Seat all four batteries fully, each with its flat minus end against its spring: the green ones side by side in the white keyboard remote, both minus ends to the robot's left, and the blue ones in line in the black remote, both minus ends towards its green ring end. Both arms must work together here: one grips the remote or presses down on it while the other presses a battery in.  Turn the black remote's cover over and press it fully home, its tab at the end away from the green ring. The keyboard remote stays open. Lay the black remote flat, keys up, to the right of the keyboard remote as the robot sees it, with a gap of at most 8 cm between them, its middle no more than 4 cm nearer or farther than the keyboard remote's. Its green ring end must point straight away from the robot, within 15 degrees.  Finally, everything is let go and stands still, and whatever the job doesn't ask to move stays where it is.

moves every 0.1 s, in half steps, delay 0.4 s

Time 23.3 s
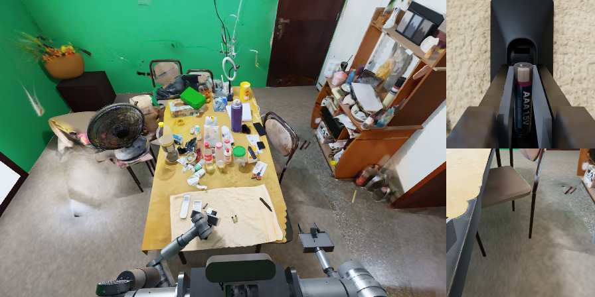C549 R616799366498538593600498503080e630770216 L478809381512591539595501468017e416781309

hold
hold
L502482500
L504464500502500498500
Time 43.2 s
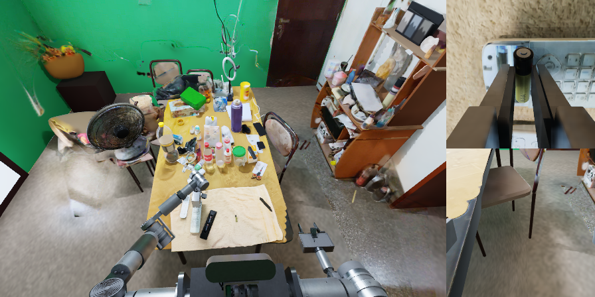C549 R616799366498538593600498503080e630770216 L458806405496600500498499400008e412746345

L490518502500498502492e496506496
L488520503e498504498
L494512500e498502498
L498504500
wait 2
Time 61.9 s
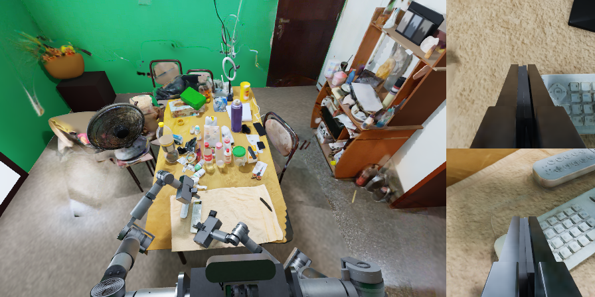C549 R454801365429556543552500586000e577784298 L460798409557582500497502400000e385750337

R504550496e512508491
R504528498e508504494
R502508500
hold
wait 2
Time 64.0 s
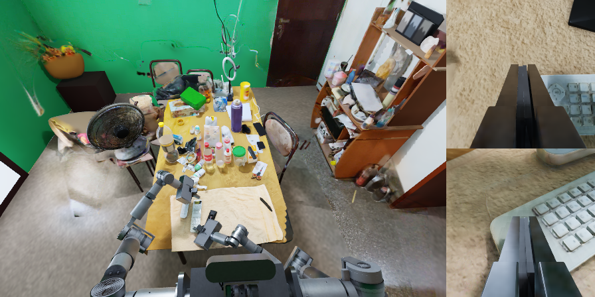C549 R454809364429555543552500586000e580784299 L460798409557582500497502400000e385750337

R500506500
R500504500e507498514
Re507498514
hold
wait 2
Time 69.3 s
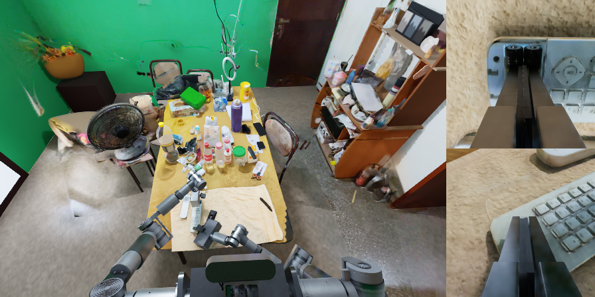C549 R454809365428555543552500586000e581784301 L457811407500600500500500400000e409746345

hold
hold
hold
hold
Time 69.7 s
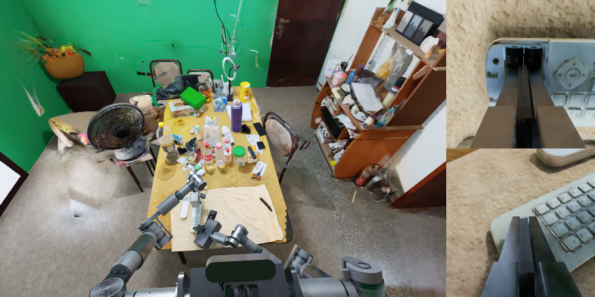C549 R454809365428555543552500586000e581784301 L457812407500600500500500400000e409746345

L500482498
L502462498
L502458502500500498516
L500458504500500498516
L500476502500500500506
L500494502
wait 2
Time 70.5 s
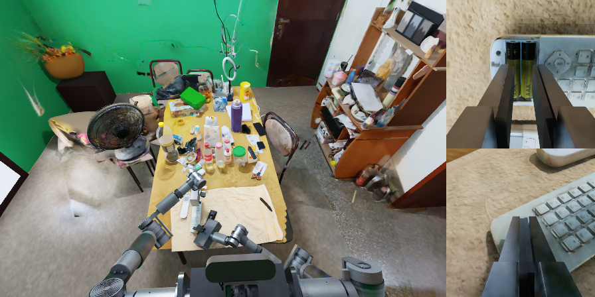C549 R454809365428555543552500586000e581784301 L457806407500600500499500400013e409745346

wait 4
R500482500
R498462500
R496456502
R496458502
R498476502e505494518
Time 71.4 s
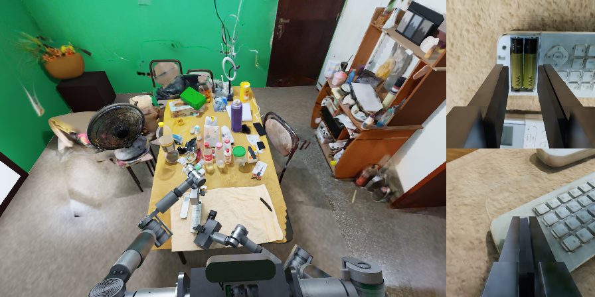C549 R454809364429555543552500586000e581784301 L457803408500600500499500400016e409743347

R498492500e507498514
hold
hold
hold
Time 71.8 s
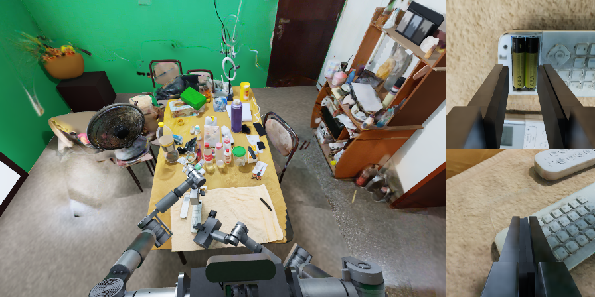C549 R454803364429556543552501585000e579783303 L457803408500600500499500400016e409743347

R504502496502504502500e505506488
R521508489504512504500e514518461
R539512478506520506500e523530429
R550508466508526510500e528534405
R554500460507526512500e531530399
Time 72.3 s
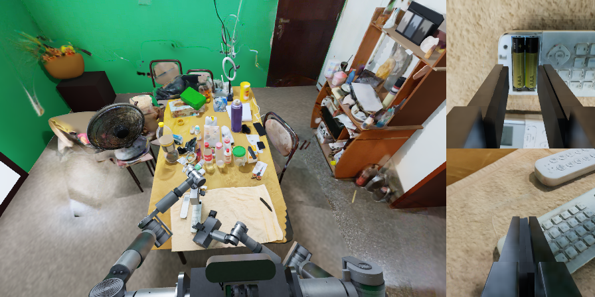C549 R454801365429555544552500585000e580783303 L457803408500600500499500400016e409743347

R548494460506520510500e526522411
R531494471504512506500e517512441
R513500487502506502500e507504474
R502502494
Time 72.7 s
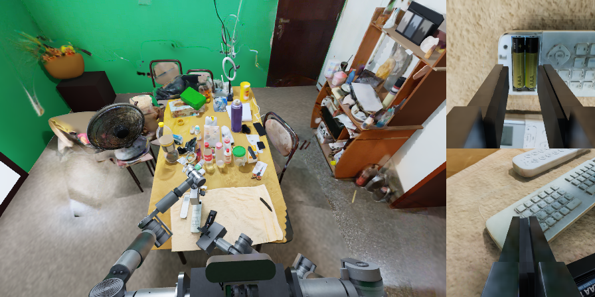C549 R464801360435546560568499574000e585788289 L457803408500600500499500400016e409743347

hold
hold
hold
R500514500e506502500
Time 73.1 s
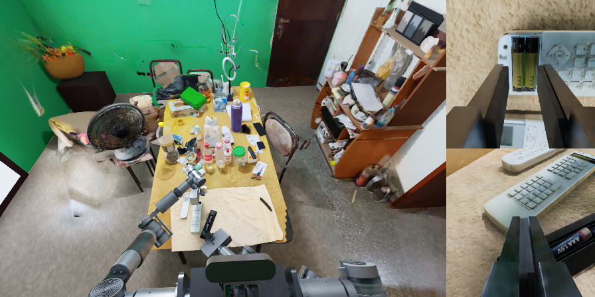C549 R468801357438544565572500569000e587791279 L457803408500600500499500400016e409743347

R504542500e514504495
R506548498e514504493
R506528498e508502494
R502508500
hold
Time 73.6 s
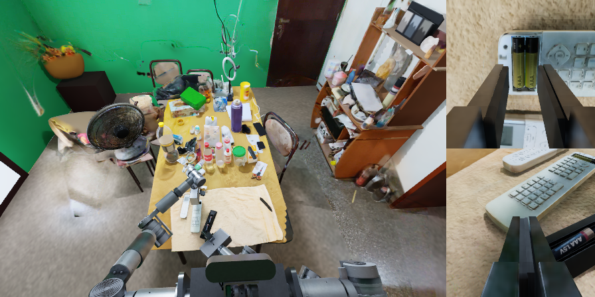C549 R468802357437543565572500569000e588791279 L457803408500600500499500400016e409743347

hold
hold
R500502500
R500504500
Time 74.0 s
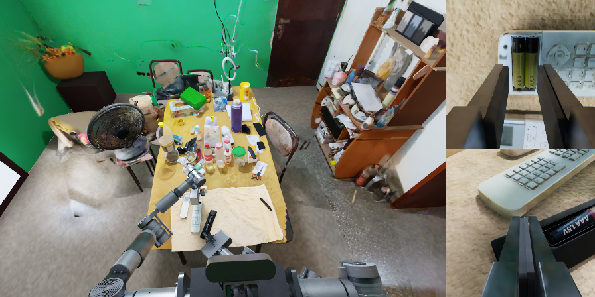C549 R469807356437543565572500569000e589791278 L457803408500600500499500400016e409743347

R500504500
R500504500
R500506500
R500504500
R500504500
R500506500
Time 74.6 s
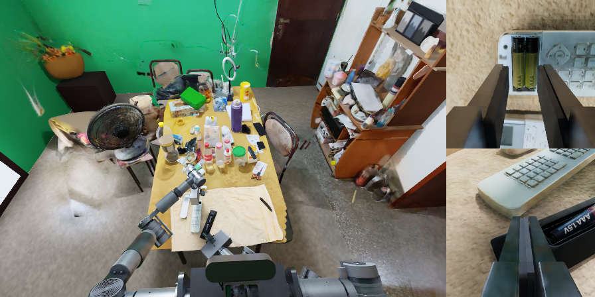C549 R468808357437543565572500569000e589791278 L457803408500600500499500400016e409743347

R500504500
R500506500
R500506500
R500500500
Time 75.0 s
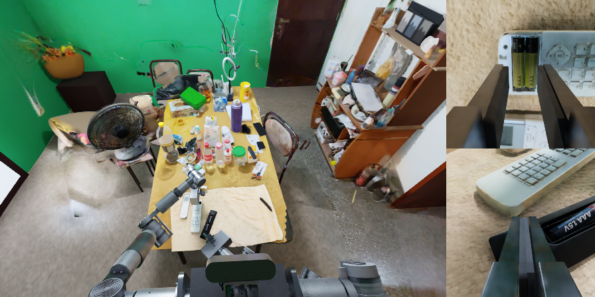C549 R468809357437543565572500569000e590791278 L457803408500600500499500400016e409743347

hold
hold
R498498500
R498496500
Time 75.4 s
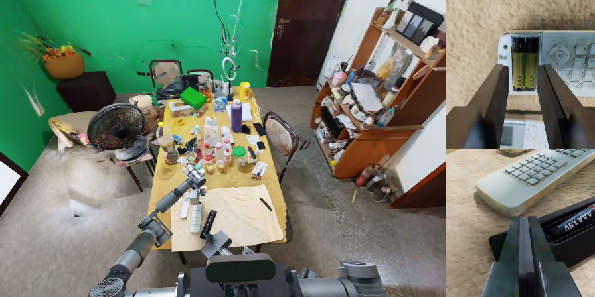C549 R468809357437543565572500569000e590791278 L457803408500600500499500400016e409743347

R500496500
hold
hold
hold
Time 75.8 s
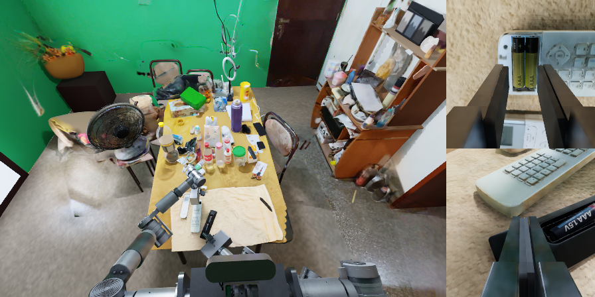C549 R468809357438543565572500569000e589791278 L457803408500600500499500400016e409743347

R500502500
R502504500
R502506500
R500504500
R500504500
R500500500
hold
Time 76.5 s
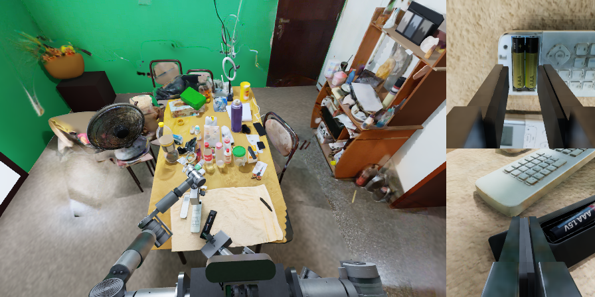C549 R468809357437543565572500569000e589791278 L457803408500600500499500400016e409743347

hold
hold
R500504500
R500506500
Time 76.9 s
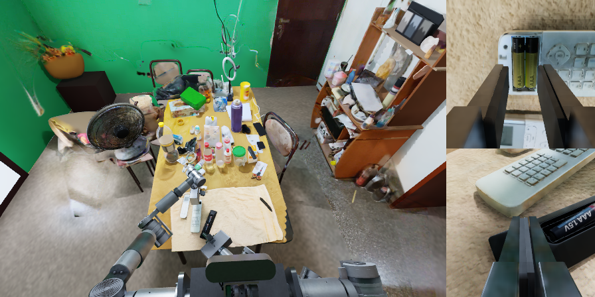C549 R468809357437543565572500569000e589791278 L457803408500600500499500400016e409743347

R500506500
R500506500
R500504498
hold
hold
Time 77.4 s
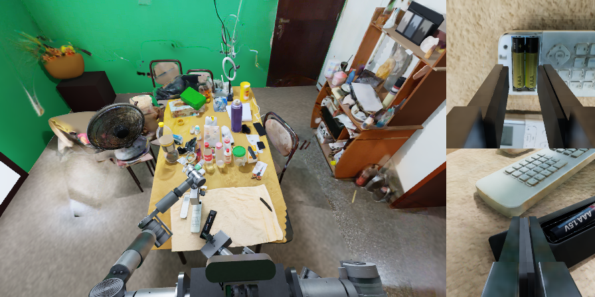C549 R468809357437542565572500569000e589791278 L457803408500600500499500400016e409743347

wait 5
L502500498500498500500e500502500
L504500496500492500500e502502498
L508500494500486500500e504504498
L512500491500482500500e508506496
L517500487500476500500e510508496
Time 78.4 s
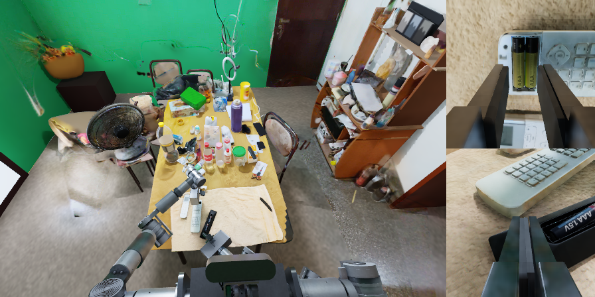C549 R468809357437542565572500569000e589791278 L457803408500600500500500400016e409744347

L521500483500472500500e512508495
L523500481500468502500e514510495
L525500479500464502500e516510495
L527500477500462500500e516512493
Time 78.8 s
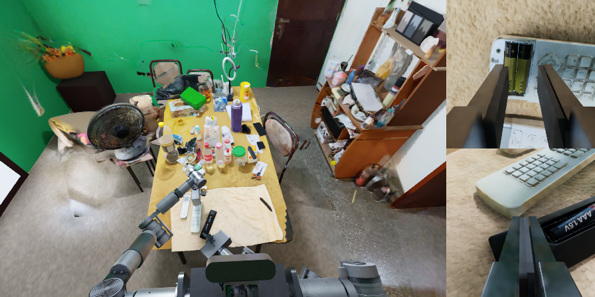C549 R468809357437542565572500569000e589791278 L458803406500600499513499401016e410744346

L527498477500460500500e516512493
L529498475500460500500e516512493
L529498475500460500500e516512493
L527498477500458500500e516512491
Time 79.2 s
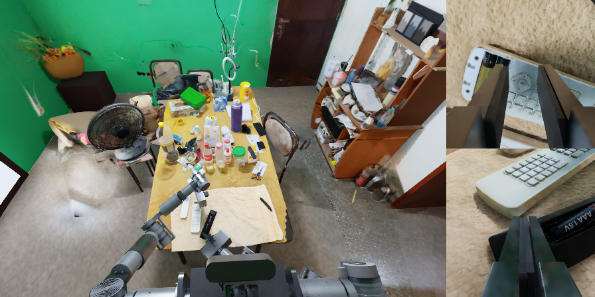C549 R468809357437542565572500569000e589791278 L463803402499600499539500408016e413747345

L527496477500458498500e516512491
L525496477500462498500e514512491
L523498479500464500500e514510493
L521498481500466500500e514510493
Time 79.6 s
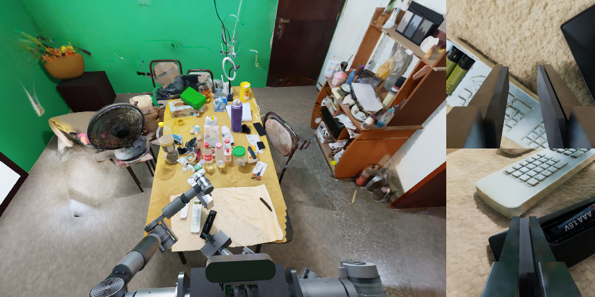C549 R468809357437542565572500569000e589791278 L468803397499600499567500425016e416749343

L519496481500470500500e512510493
L517496485500474500500e510508494
L515496489500480498500e508506494
L510498490500486498500e504506496
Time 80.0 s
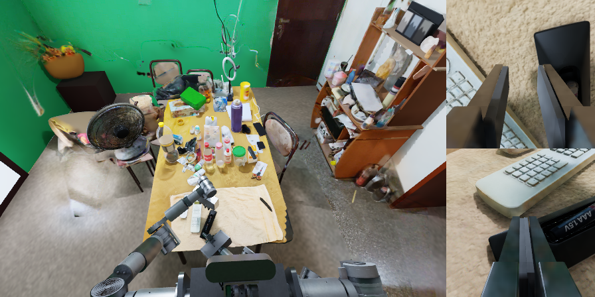C549 R468809357437542565572500569000e589791278 L473802393499600499586500449016e419751342

L504500494500492500500e502504498
Le502500500
R502504500
hold
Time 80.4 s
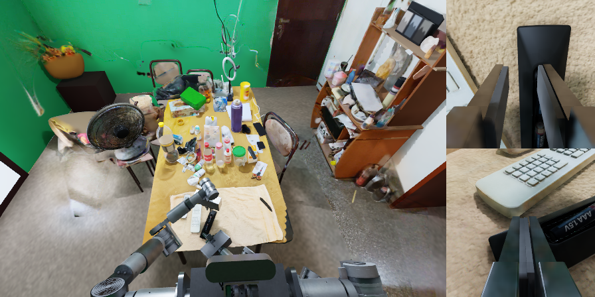C549 R468809357437542565572500569000e589791278 L476801390500600499594500466016e421753341

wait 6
L497514486e492516490
L488538459e479540471
L486544451e475544467
L491526472e487524481
L496508494
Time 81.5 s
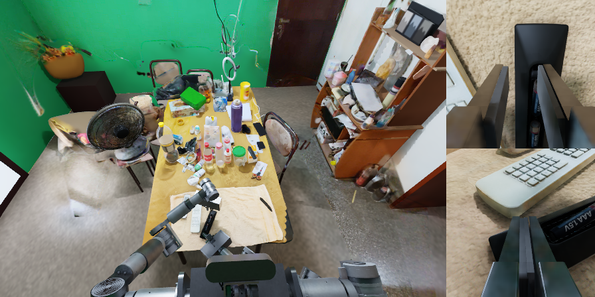C549 R468809357437542565572500569000e589791278 L477802389500600499595500468016e421754340

hold
hold
hold
L498504498
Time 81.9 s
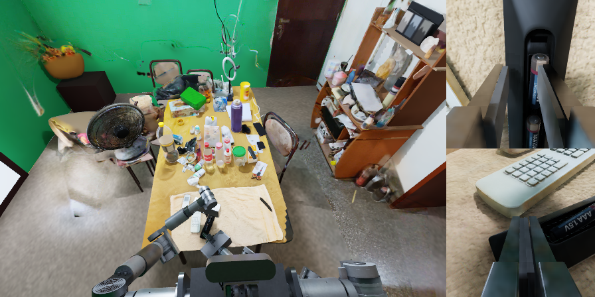C549 R468809357437542565572500569000e589791278 L475808382500600499595500468016e418760336

L498508498502502500500
L496506496
L496504492
L496504492
L498504496
L498504496
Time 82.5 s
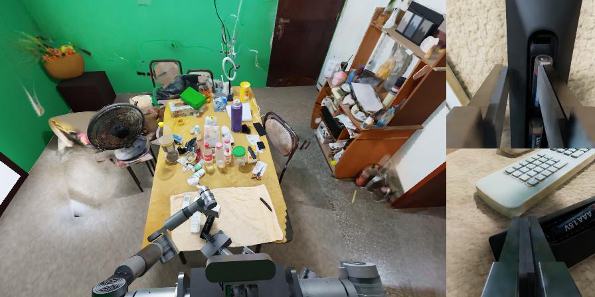C549 R468809357437542565572500569000e589791278 L475808382500600500594500467016e418760335

L498502494
L498502494
L498502496
L498502496
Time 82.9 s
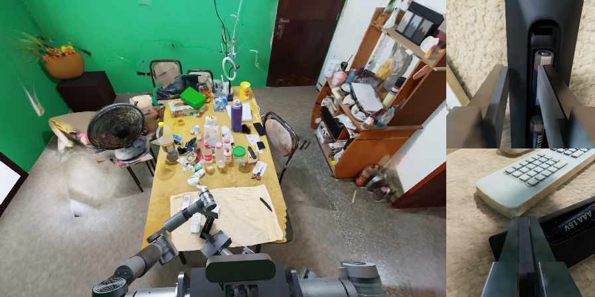C549 R468809357437542565572500569000e589791278 L474809381500600500594500467016e417761334

L498504498
L500506500
L500506500
L500504500
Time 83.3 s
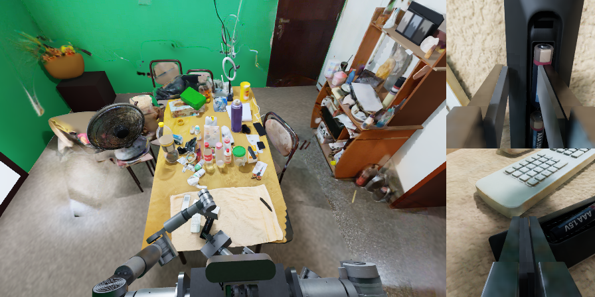C549 R468809357437542565572500569000e589791278 L474809380500600500594500467016e417762334

L500504500
L500506500
L500506500
L500504500e510506494
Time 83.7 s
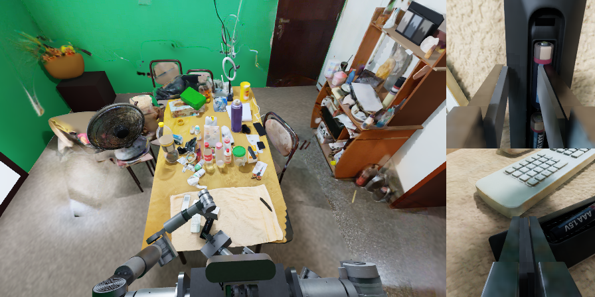C549 R468809357437542565572500569000e589791278 L474810379500600500594500467016e416762333

L500504500e510506494
L502504498
hold
hold
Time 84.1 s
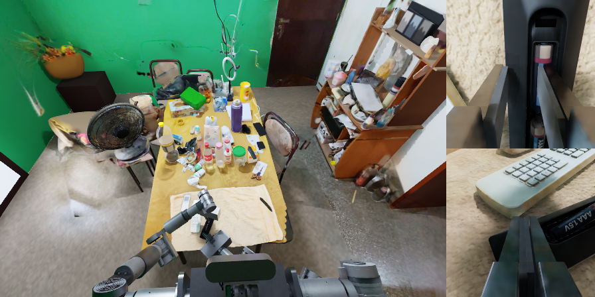C549 R468809357437542565572500569000e589791278 L474811380500600500594500467016e416763333

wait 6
L502482500
L504460498
L504472500
L504492502
hold
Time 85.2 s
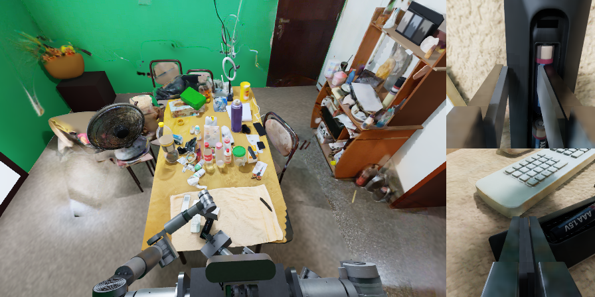C549 R468809357437542565572500569000e589791278 L473811379499600500594501467016e417763333

hold
hold
hold
hold
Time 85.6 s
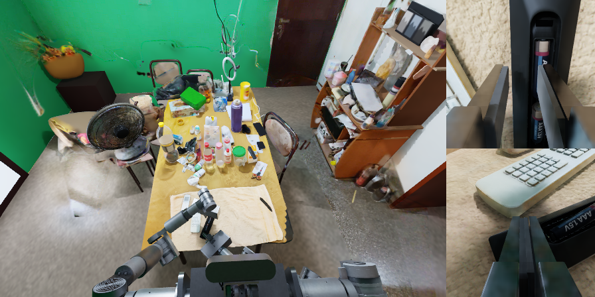C549 R468809357437542565572500569000e589791278 L474807380499600501594501467016e418762333

hold
L493502482e492512490
L478506447e477532471
L475508439e476536465
L487508467e489518481
L496504492
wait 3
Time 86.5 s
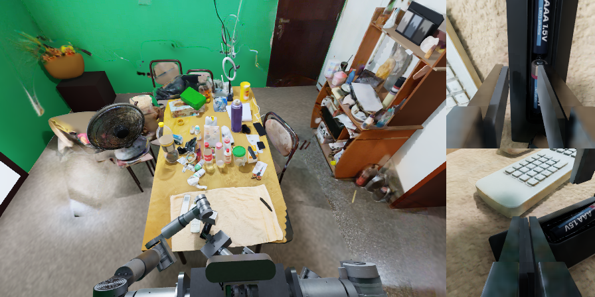C549 R468809357437542565572500569000e589791278 L471808370500600500594500467016e415767329

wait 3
L502504500
L506508498
L502506494
L496504494
L494504494
L496502496
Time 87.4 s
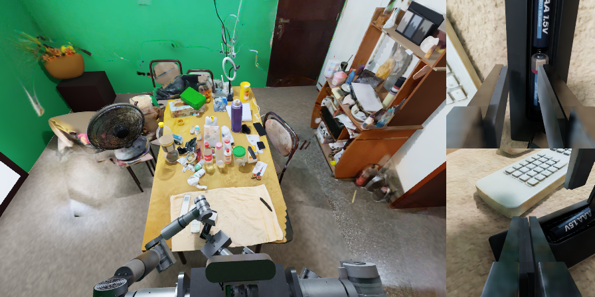C549 R468809357437542565572500569000e589791278 L471808370500600500594500467016e414768328

L498502494e510508490
L498504494e511510488
L502504492
L500502494
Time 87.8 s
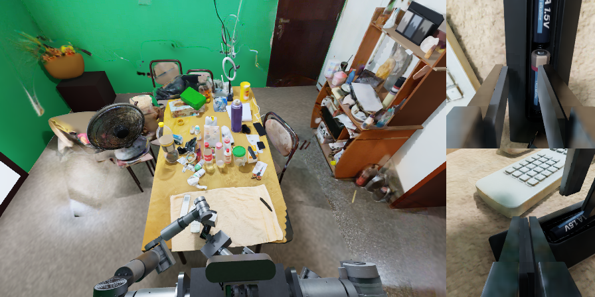C549 R468809357437542565572500569000e589791278 L471809369500600500594500467016e414768327

L498502496
L498504498
L500504500
L502504500
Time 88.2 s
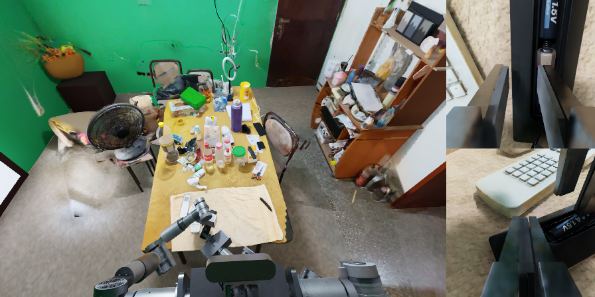C549 R468809357437542565572500569000e589791278 L470809369499600501594501467016e414770326

L502504500
L500506500
L500506500
L500506500e508506494
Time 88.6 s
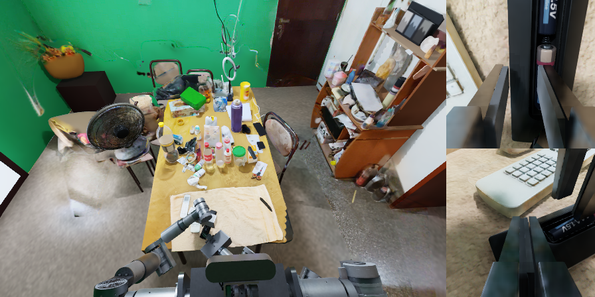C549 R468809357437542565572500569000e589791278 L470810368499600501594501467016e414770325

L500504500e510506492
L502506498
L502504498
hold
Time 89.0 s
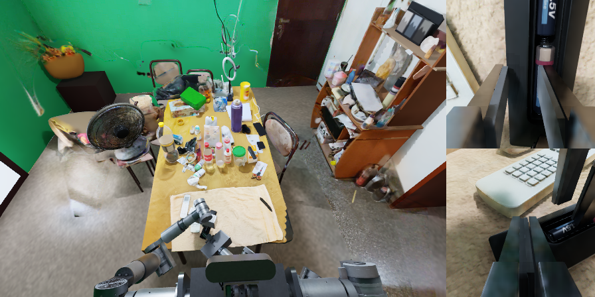C549 R468809357437542565572500569000e589791278 L470811368500600501594501467016e414770325

hold
hold
hold
L500482498
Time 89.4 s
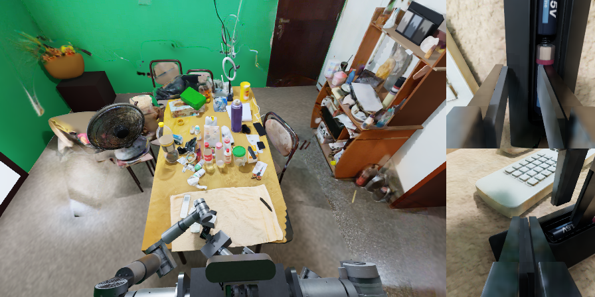C549 R468809357437542565572500569000e589791278 L470811368500600500594500466016e416771324

L500462498
L502438500500500500518
L504420502500500498518
L506414504
L504412504e504452548
L506448504e492464536
L498484508
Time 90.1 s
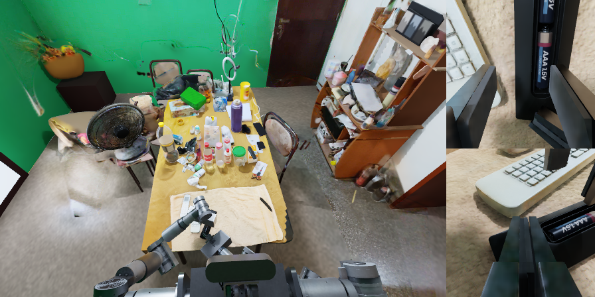C549 R468809357437542565572500569000e589791278 L469800368499600500594501467034e418767328

hold
hold
hold
R498476502
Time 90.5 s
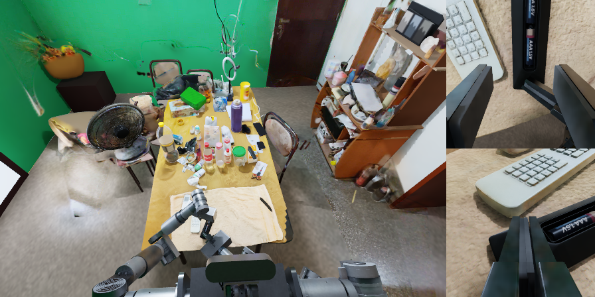C549 R468809357437542565572500569000e589791278 L470789368500600500594500467034e419762334

R496448502500500502500
R496448504502500502532
R498458502502500502532
R498476500500500502516
R498492500
hold
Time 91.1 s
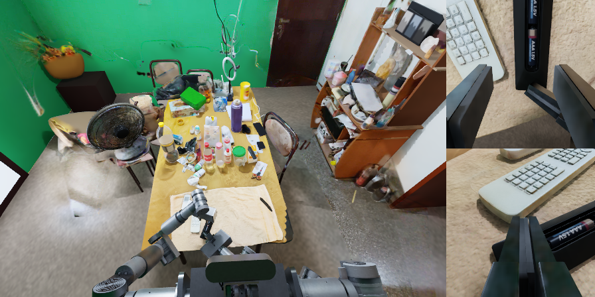C549 R468805357438544565572500569008e589791279 L470789368500600500594500467034e419762334

hold
hold
R513502517500502496500e502500510
R545508562501508486500e504496534
